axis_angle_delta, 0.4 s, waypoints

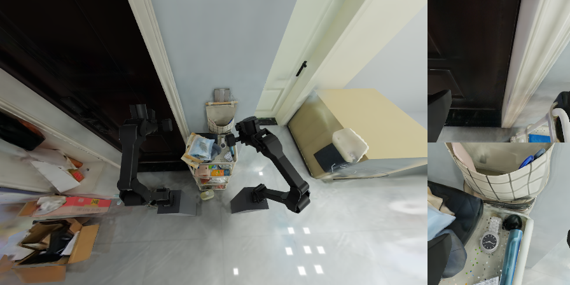R 293 -147 542, 70 26 -66, 33 -95 -2, 86. L 356 296 573, 74 1 -67, 2 -100 1, 86. Camera -107 -1 1094, 53 -2 -85, -4 -100 0

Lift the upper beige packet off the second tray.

right position: -13.0 9.7 -5.1; rotation: 0.11 -0.03 0.99 21.9
left gripper: 8.6
